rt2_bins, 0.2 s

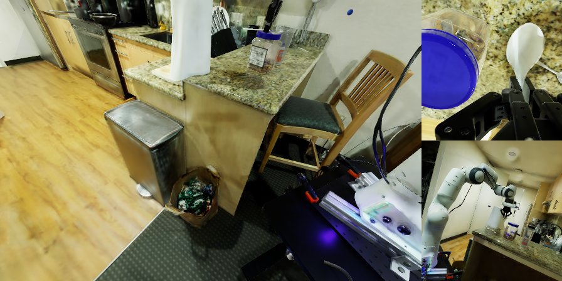R 662 40 197, 15 8 -99, -61 79 -3, 9. Camera 22 617 310, 65 -36 -67, -43 -90 7

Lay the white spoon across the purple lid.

0 141 110 134 127 128 135 255
